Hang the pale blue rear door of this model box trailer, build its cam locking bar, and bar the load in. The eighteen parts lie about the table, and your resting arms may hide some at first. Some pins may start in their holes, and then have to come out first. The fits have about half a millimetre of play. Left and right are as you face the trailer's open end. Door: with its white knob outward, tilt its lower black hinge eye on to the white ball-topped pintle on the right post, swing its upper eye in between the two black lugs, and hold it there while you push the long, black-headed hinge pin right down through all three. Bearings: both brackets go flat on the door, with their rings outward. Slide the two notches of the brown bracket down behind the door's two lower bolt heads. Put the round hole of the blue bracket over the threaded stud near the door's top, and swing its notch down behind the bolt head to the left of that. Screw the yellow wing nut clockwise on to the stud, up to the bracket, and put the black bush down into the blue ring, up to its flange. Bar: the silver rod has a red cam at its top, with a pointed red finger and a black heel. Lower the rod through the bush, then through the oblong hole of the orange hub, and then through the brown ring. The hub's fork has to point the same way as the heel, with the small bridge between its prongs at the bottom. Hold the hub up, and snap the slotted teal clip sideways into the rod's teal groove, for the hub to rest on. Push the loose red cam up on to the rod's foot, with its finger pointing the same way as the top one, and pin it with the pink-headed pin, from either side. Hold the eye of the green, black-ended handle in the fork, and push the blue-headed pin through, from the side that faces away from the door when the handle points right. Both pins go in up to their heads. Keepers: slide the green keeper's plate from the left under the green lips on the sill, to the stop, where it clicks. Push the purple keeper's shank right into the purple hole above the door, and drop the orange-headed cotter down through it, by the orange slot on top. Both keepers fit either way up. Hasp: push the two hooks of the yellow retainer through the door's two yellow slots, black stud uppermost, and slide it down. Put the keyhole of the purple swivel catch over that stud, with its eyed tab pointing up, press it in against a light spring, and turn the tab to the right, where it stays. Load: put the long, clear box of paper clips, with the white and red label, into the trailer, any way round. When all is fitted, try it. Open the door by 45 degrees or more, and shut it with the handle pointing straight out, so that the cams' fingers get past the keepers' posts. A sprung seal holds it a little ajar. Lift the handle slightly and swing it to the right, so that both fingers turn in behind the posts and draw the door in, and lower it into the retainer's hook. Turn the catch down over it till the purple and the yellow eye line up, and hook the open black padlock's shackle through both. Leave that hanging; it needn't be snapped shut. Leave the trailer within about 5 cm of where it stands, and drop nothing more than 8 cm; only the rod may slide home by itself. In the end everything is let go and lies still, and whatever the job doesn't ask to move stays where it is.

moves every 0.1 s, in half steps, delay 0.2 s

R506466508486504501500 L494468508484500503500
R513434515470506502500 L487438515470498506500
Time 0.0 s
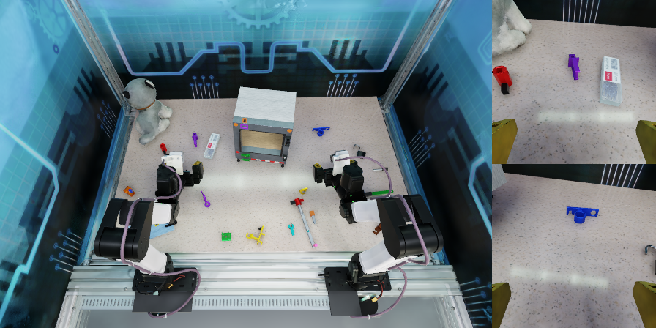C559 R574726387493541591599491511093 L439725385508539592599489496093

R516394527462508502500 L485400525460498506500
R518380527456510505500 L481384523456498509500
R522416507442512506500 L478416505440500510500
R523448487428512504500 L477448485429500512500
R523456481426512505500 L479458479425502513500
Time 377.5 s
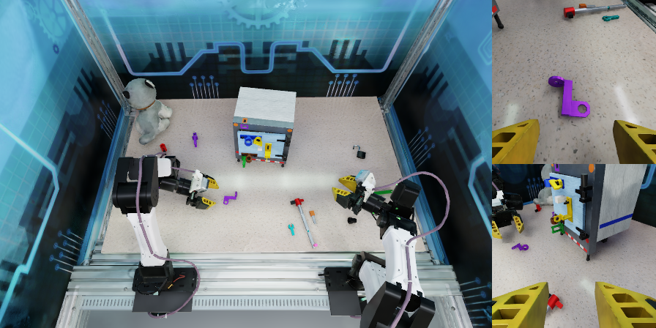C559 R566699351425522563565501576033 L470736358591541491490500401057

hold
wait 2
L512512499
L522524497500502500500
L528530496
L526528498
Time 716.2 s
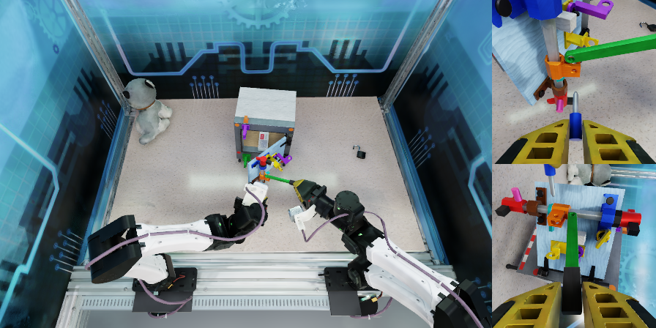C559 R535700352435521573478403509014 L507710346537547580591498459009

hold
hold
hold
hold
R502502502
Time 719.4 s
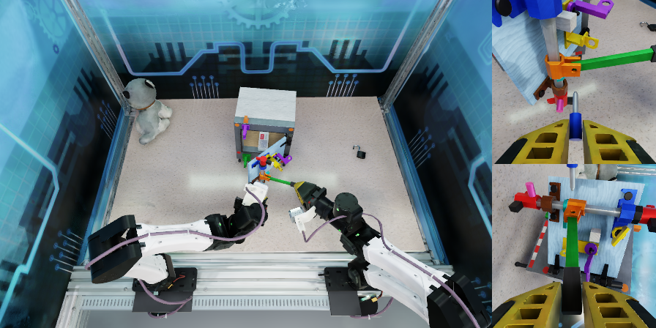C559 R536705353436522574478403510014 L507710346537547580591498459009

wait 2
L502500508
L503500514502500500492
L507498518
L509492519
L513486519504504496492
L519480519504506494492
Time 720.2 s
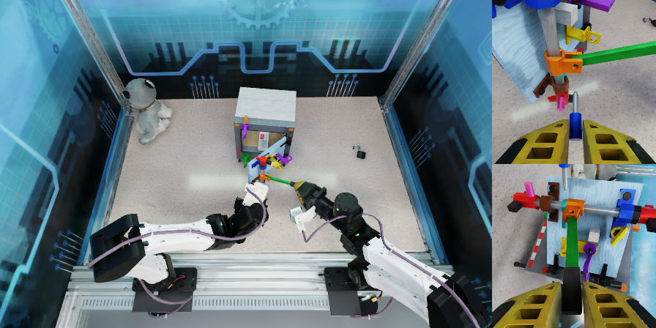C559 R536704353436522574478403509014 L507712347535548580592500460009

L523476519506506492492
L523474517506504492492
L523470513505504490492
L523466511505504490492
L523464511505504488492
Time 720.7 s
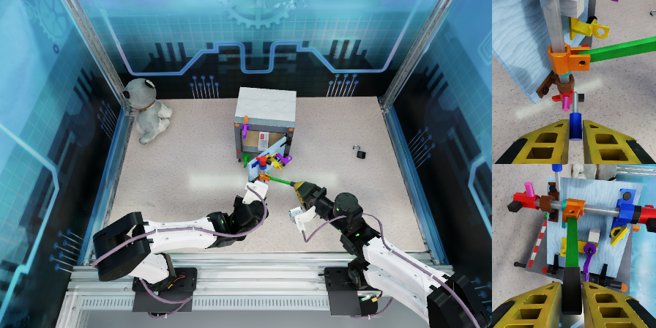C559 R536704353436522574478403509014 L506714349534550580592502460009

L523464513505504488492
L523464513505504488492
L521468511505504490492
L516478505504504492492
L508490502
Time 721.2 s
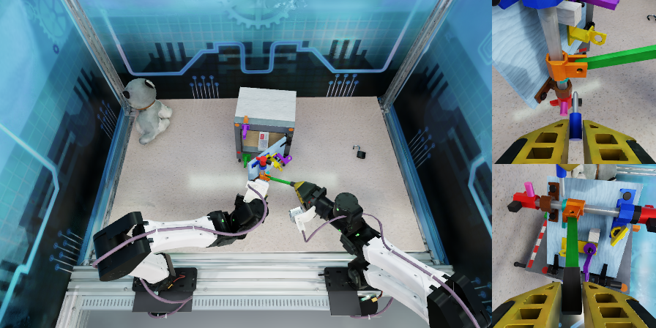C559 R536704353436522574478403509014 L508711350536548580591500459009

L502496500
hold
hold
hold
L498498502
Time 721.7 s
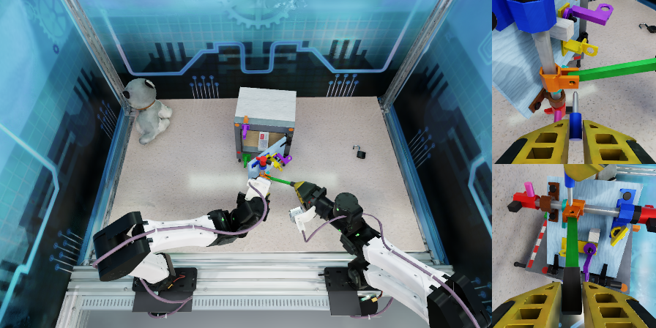C559 R536704353436522574478403509014 L509710350538547580591498458009

L498498504500498500492
L498498506
L498498508
L500498508
L502500508
L504502504
L504504502
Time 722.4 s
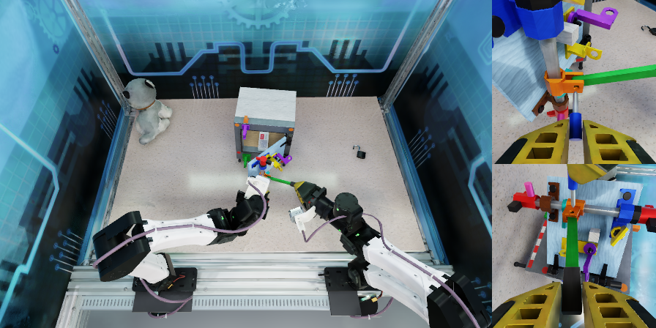C559 R536704353436522574478403509014 L509710351538546580591498459009

L502508500
L502506500
L502506500
L502506500
hold
hold
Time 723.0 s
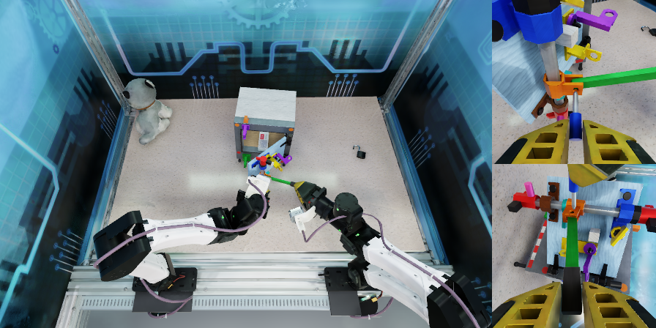C559 R536704353436522574478403509014 L509710352538547580591498458009

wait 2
L502498504
L504498508502498500492
L505498510
L505500512
L501498514
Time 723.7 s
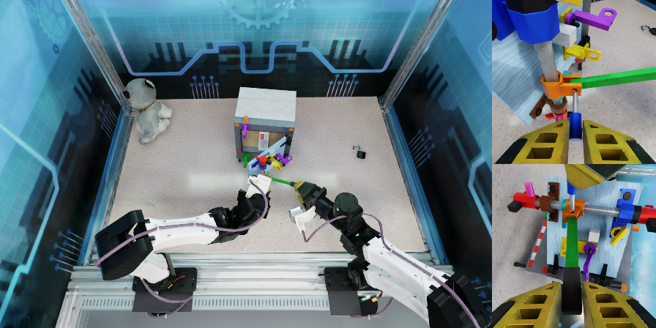C559 R536704353436522574478403509014 L510710352538547580591498458009

L503498514
L503498510
L502500504
hold
hold
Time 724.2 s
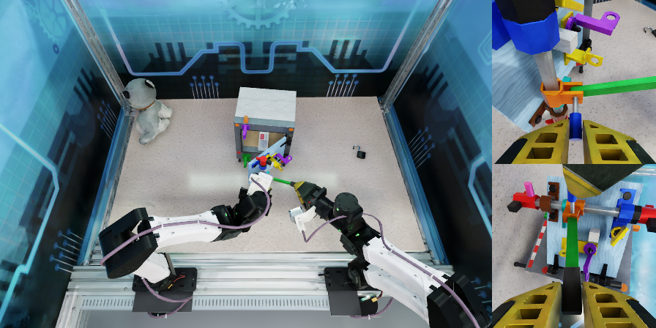C559 R536704353436522574478403509014 L511710354537546581591499459009

hold
L500498504
L502498508
L503500510
L505498512
L502498508
L502498504
hold
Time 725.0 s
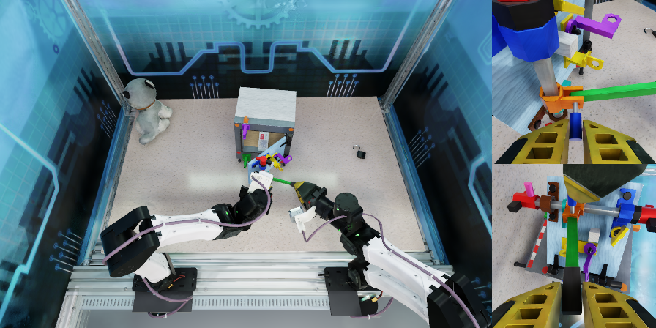C559 R536704353436522574478403509014 L511710356537546581591499459009

hold
L500500504
L502500508
L505500510
L505500512
L503500510
L503500510
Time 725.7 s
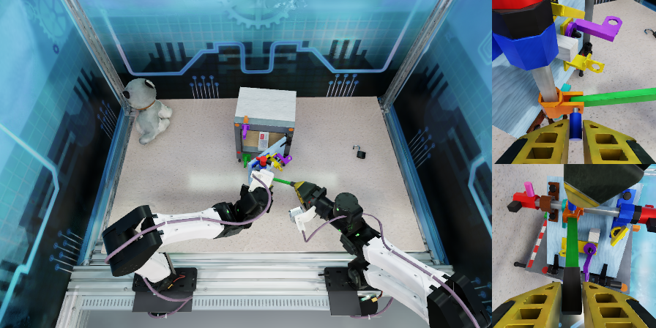C559 R536704353436522574478403509014 L512710357537546581591499459009

L502500508
L502500506
L500500504
L500500504
L500500504
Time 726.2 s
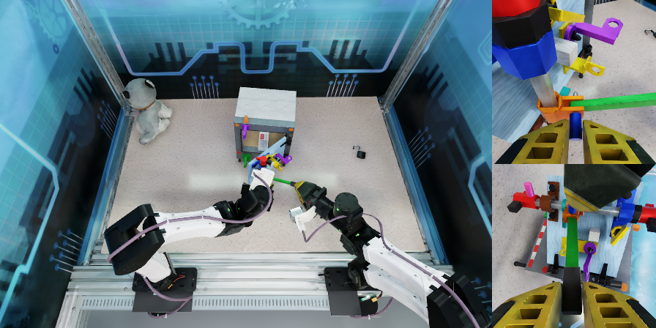C559 R536704353436522574478403510014 L512710358537546581591499459009

L500500504
L500500504
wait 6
L502500500500500500514
L504500496500502500509
L504500496500500500507
L502500492
L499502490
L499502490
L499504490
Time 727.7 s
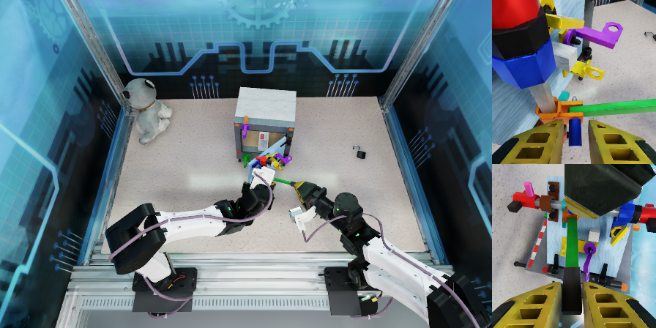C559 R536704353436522574478403509014 L513709359537546581591498459018

L499504490
L497504490
L496504492
L494504494
L494504494
L496504494
L494504494
L494504496
L494504496
L494504498
L494504498
L496502498
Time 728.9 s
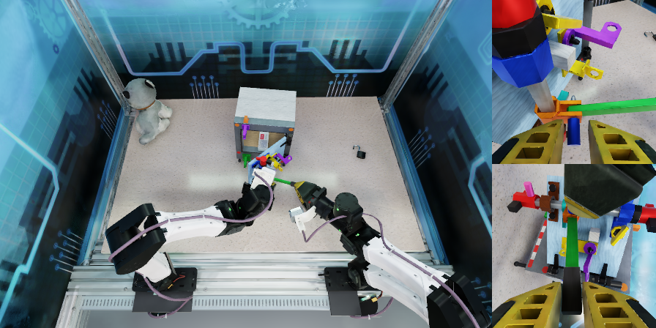C559 R536704353436522574478403509014 L513710358537546581591499459018

L496502498
hold
hold
hold
L500496500
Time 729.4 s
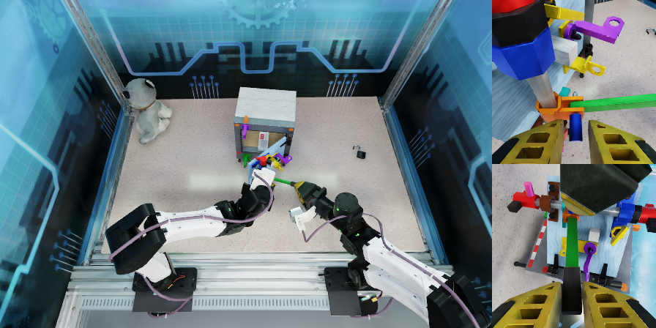C559 R536704353436522574478403509013 L512710358536547581591500459018

hold
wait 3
L498494492
L493490484
L491488479
L489488477
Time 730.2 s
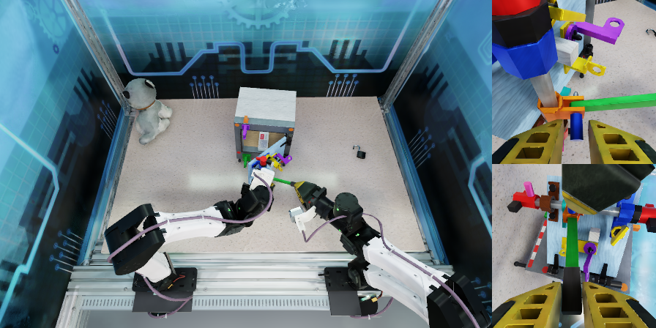C559 R536704353436522574478403510013 L512710358536546581591499459018

L480484461
L473478446
L448478461500508502522
L425484489504514500522
L414498509504518502512
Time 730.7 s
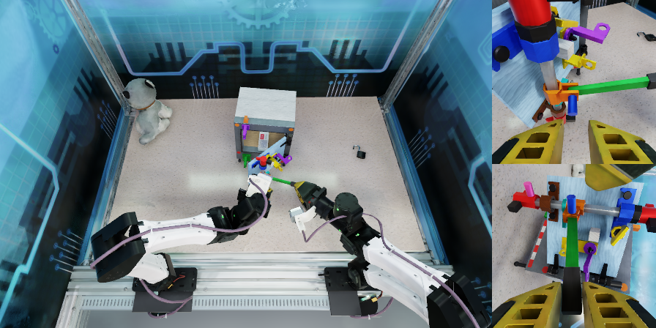C559 R536704353436522574478403510013 L509703348540544580590497457028

R498500496502502500490 L423502519506526502500
R496500492 L441494518510536499500
R495500488502506498490 L447488517512544497500
R499500490502506500490 L477482509512540497500
R504502492500508500490 L482478505514544495500
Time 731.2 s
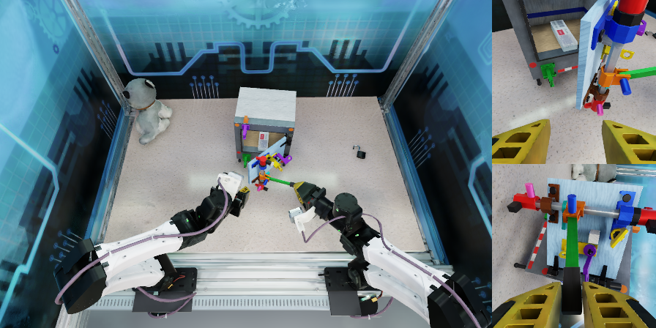C559 R535704352436522574478403509014 L486704353544543579588496453040

R504502492500508500490 L478480505516548495500
R503502490500508500490 L455480511516548493500
R504502492500506500490 L474476506516542495500
R504502492498508502490 L486472497518550495500
R502502492498508500490 L482476495518556495500
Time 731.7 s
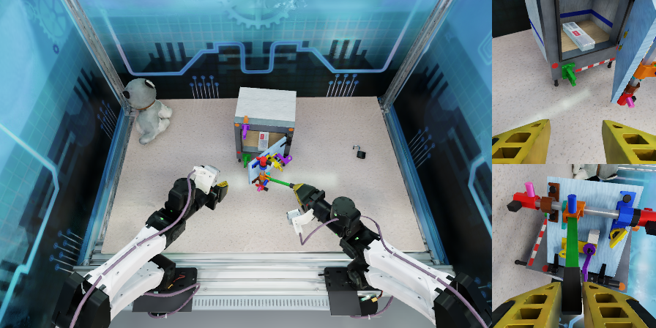C559 R535704351439522576477403509014 L473704358552540575584495445040

R503502490498508500490 L452478505520554493500
R504502492500506500490 L474480500518546495500
R504502492500506500490 L484474495520552493500
R501502490500508500490 L478462499524556493500
R503502490498510502490 L449460513524554493500
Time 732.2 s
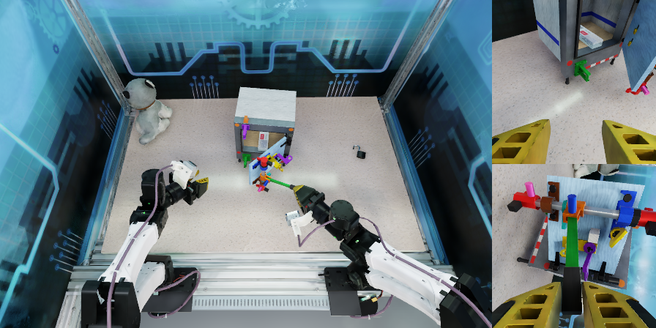C559 R535704350442522578477403510014 L461705360564536567574492433040

R504502492498508502490 L466462506522546495500
R504502492498506502490 L478468493519546491500
R504502492 L479478487515544489500
R504502492500506500490 L470482494511540487500
R504502494 L468484494509534487500
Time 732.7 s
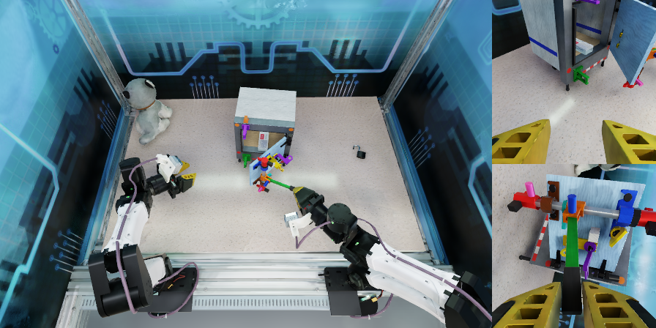C559 R535704349445522581477403511014 L452701364577530557560497420040

R502502494 L481484487509530485500
R504502496500504500490 L487486483507526484500
R502502494 L493486482505520484500
R502502492498506500490 L497484484503516484500
R501502490498510500490 L503482486503510482500
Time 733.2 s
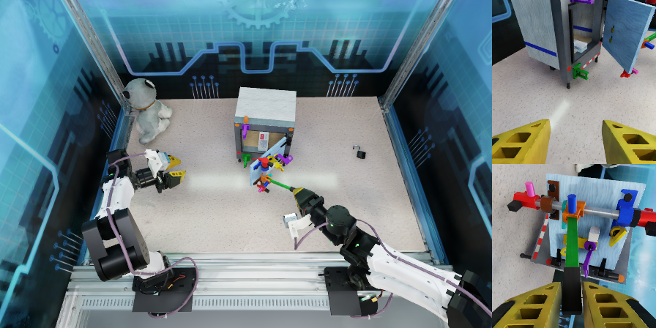C559 R535704348447522582477403511014 L444701367584529547548502412040

R501502488498512500490 L503480490501508482500
R501500488498512500490 L502480496501504480500
R501500488498512500490 L500480498501504480500
R501500488498512500490 L500480502501502480500
R500500492498508498490 L500482502499502484500
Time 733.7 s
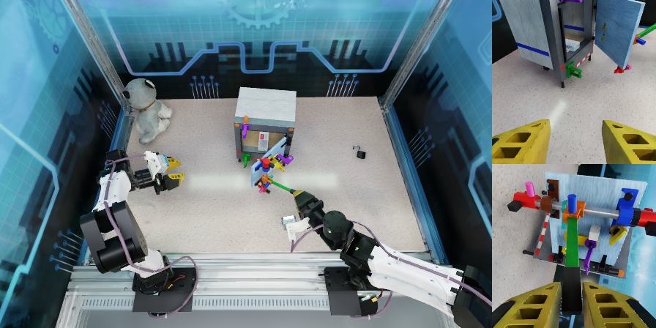C559 R535704346452522585478403513014 L445701365586529543544503410040

L502484500501502488500
L502488500501502490500
L502494498500500494500
hold
hold
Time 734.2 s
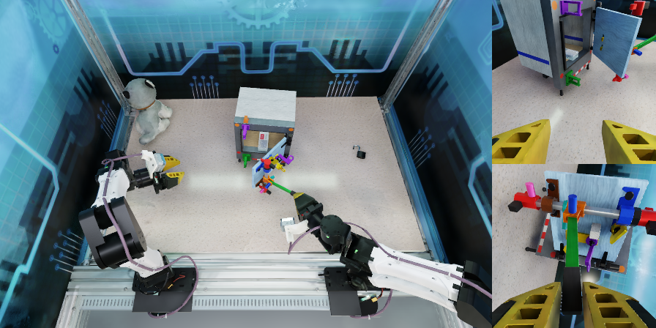C559 R535704344455522586480403514013 L445698365588522542543500410040

R498496500
R498496500
hold
hold
hold
